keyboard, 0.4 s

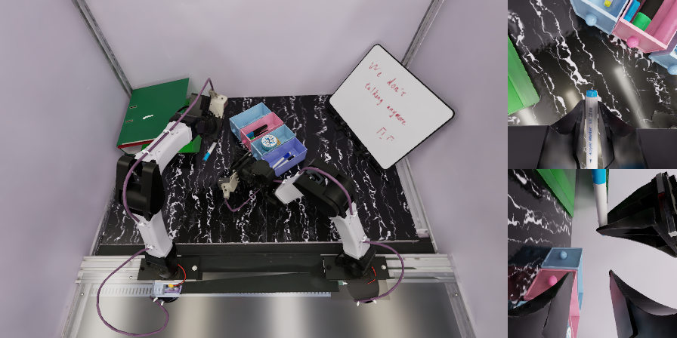R -108 837 578, -75 10 65, -7 -99 8, 38. L -172 817 646, 28 76 59, 91 -1 -42, 12. Camera 955, -4 85 52, 100 4 0

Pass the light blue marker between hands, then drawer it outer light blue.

R> a12 w3 i5 q4 l2 x1 L> d7 r5 w5 i1 x12
